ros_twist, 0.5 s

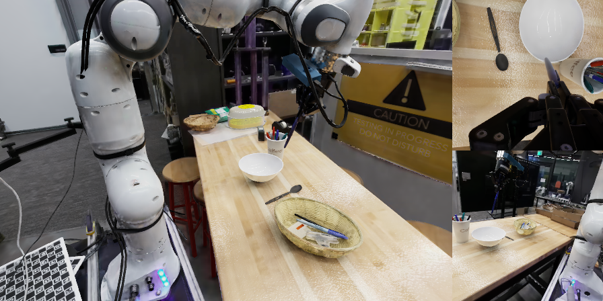R 535 2 286, -7 33 -94, 20 93 31, 8. Camera 3 -513 543, 39 80 -46, 88 -47 -6

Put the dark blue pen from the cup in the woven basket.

twist: {linear: {x: -0.036, y: -0.120, z: -0.049}, angular: {x: 0.17, y: 0.42, z: -0.07}}
gripper: {position: 0.000}
